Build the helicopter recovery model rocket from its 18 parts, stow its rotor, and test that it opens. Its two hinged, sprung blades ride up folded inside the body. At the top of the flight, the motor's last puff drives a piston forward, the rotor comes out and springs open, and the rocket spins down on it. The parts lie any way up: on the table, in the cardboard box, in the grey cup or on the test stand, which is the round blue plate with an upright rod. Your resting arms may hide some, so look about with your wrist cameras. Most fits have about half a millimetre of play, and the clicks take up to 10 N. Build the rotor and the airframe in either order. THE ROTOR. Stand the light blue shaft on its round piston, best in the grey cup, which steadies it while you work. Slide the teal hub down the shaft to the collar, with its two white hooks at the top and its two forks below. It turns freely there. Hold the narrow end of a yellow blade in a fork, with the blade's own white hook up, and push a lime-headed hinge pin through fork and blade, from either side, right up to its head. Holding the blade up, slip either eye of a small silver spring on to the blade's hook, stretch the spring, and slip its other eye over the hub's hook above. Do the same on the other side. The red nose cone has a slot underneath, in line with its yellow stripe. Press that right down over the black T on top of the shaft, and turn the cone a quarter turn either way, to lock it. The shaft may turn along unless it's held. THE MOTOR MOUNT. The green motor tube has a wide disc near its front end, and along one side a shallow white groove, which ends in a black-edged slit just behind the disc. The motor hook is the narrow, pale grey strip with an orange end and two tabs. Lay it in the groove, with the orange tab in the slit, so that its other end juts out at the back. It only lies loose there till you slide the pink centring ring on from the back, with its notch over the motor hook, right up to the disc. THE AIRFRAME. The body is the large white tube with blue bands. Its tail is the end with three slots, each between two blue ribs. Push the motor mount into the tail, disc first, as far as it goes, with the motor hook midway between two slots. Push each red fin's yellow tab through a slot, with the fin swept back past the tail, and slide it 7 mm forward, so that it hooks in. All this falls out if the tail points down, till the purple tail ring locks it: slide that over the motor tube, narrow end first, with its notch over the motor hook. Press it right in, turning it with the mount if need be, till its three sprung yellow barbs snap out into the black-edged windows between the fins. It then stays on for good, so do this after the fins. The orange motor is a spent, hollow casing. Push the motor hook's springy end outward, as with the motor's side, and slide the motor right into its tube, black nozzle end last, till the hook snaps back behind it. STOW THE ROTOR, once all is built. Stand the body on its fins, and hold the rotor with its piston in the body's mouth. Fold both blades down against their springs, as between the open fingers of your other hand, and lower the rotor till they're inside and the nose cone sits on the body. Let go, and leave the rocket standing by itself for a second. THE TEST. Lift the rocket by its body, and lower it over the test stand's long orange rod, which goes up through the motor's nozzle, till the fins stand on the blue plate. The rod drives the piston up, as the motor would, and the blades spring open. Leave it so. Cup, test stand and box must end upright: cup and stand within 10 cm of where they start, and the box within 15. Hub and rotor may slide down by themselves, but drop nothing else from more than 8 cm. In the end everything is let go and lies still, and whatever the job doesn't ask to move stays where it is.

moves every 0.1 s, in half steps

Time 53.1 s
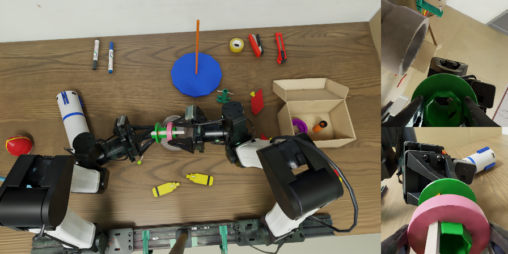C570 R481670310401512504507520598060 L472672311589508545487410541030

R472504503
R472504503498502498490
R474504503
R476502503
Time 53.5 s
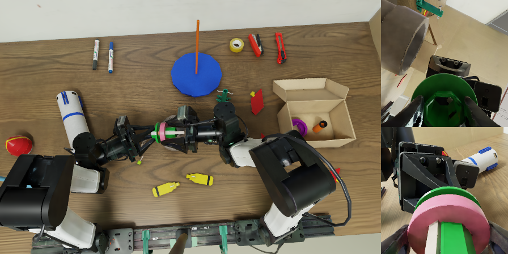C570 R477670310401513504507521598060 L472672311589508545487410541030

R482502501 L502500498
R488500499 L504498496500502500490
R492500498 L506498492502504500490
R492500496 L507498490502506500490
